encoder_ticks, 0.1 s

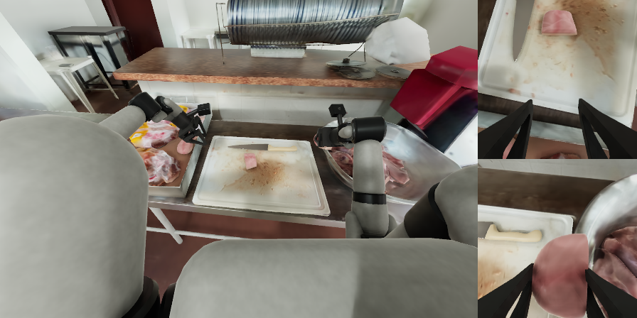R joints 1 10 11 -133 -8 84 -26, 574 -267 155, 72 5 -70, 5 -100 -2, 50. L joints -34 50 -25 -95 6 21 -77, 572 198 161, 7 -57 -82, -99 -13 1, 50. Torso joints 709. Base. Camera 64 61 575, 69 0 -72, 0 -100 -1
2055,2163,2168,536,1952,3005,1755,50,1656,2612,1761,970,2115,2289,1176,50,709,0,0,2048

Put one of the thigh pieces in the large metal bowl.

2056,2189,2214,536,1982,3000,1767,9,1656,2612,1761,970,2115,2289,1176,50,709,0,0,2048
